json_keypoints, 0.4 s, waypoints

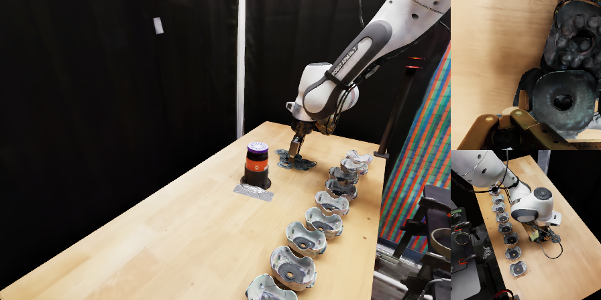R 615 -105 27, 10 -3 -99, -16 99 -5, 68. Camera 338 646 442, 57 -68 -46, -77 -64 0
{"arm": {"points": [602.6, -101.5, 145.9, 622.1, -148.4, 28.7, 607.9, -62.1, 24.6]}}

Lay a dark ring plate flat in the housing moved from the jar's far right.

{"arm": {"points": [601.9, -101.8, 148.1, 620.8, -146.8, 30.7, 607.6, -63.6, 27.0]}}
